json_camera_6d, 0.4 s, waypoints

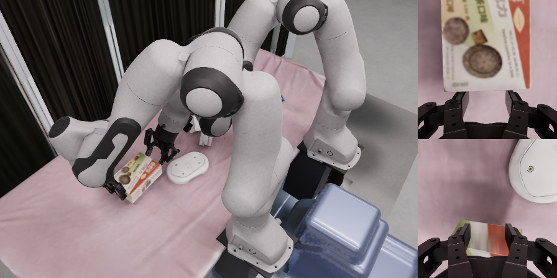R -189 66 1237, -41 73 55, 78 59 -20, 45. L -298 173 1142, 26 62 74, 79 31 -53, 47. Camera 1086, 1 -64 -76
{"right": {"position": [-0.189, 0.066, 1.237], "rotation": [0.470, -0.346, 0.812, 0.783, 0.589, -0.202], "gripper": 0.045}, "left": {"position": [-0.298, 0.173, 1.142], "rotation": [0.560, -0.720, 0.409, 0.788, 0.312, -0.531], "gripper": 0.047}}

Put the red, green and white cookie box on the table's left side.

{"right": {"position": [-0.193, 0.151, 1.190], "rotation": [0.458, -0.334, 0.824, 0.783, 0.590, -0.196], "gripper": 0.045}, "left": {"position": [-0.290, 0.247, 1.108], "rotation": [0.619, -0.694, 0.368, 0.739, 0.356, -0.572], "gripper": 0.047}}
